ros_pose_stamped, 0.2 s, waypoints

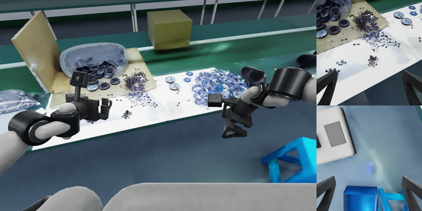R 400 -176 172, 7 24 -97, 97 -26 0, 89. L 455 273 236, 85 -18 -50, -20 -98 0, 89. Base. Camera 65 59 622, 69 0 -72, 0 -100 0
right_pose: {position: {x: 0.4000, y: -0.1762, z: 0.1722}, orientation: {x: -0.786, y: -0.605, z: -0.100, w: 0.074}}
right_gripper: {position: 0.0893}
left_pose: {position: {x: 0.4551, y: 0.2727, z: 0.2362}, orientation: {x: 0.861, y: -0.087, z: 0.498, w: 0.053}}
left_gripper: {position: 0.0891}
base: {forward: 0.0000, left: 0.0000, turn_left: 0.000}

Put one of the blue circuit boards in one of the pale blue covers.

right_pose: {position: {x: 0.4000, y: -0.1762, z: 0.1723}, orientation: {x: -0.786, y: -0.605, z: -0.101, w: 0.073}}
left_pose: {position: {x: 0.4551, y: 0.2726, z: 0.2362}, orientation: {x: 0.861, y: -0.087, z: 0.498, w: 0.053}}
base: {forward: 0.0097, left: -0.0017, turn_left: 0.005}
